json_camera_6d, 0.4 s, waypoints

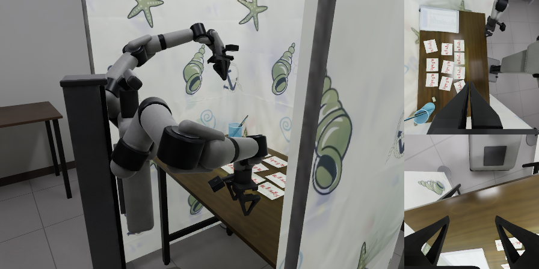R 127 230 933, -1 95 33, -29 -31 90, 89. L 95 -243 1213, 18 96 -22, -85 4 -52, 3. Base. Camera 616, 0 -94 -34
{"right": {"position": [0.127, 0.230, 0.933], "rotation": [-0.957, 0.085, -0.277, -0.290, -0.314, 0.904], "gripper": 0.089}, "left": {"position": [0.095, -0.243, 1.213], "rotation": [0.495, -0.276, -0.824, -0.851, 0.040, -0.524], "gripper": 0.003}, "base": [0.000, 0.000, 0.000]}

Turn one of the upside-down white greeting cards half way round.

{"right": {"position": [0.127, 0.230, 0.933], "rotation": [-0.957, 0.085, -0.276, -0.289, -0.313, 0.905], "gripper": 0.089}, "left": {"position": [0.095, -0.243, 1.213], "rotation": [0.495, -0.276, -0.824, -0.850, 0.040, -0.525], "gripper": 0.002}, "base": [0.019, 0.001, -0.021]}
